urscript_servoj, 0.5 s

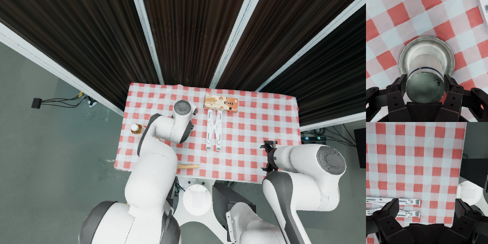R joints 1 -40 0 -153 0 113 44, 337 -238 307, 1 0 -100, -100 -4 -1, 85. L joints -3 11 -10 -134 2 144 -30, 504 140 113, -1 -1 -100, -47 -88 1, 55. Camera 317 132 1025, 22 1 -98, 7 -100 1
servoj([0.0190, -0.6989, 0.0072, -2.6659, 0.0050, 1.9789, 0.7760]) # right
rq_move(0) # right
servoj([-0.0464, 0.1858, -0.1680, -2.3401, 0.0382, 2.5204, -0.5296]) # left
rq_move(89) # left

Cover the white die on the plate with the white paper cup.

servoj([-0.0531, 0.1848, -0.1702, -2.3390, 0.0452, 2.5185, -0.5451]) # left
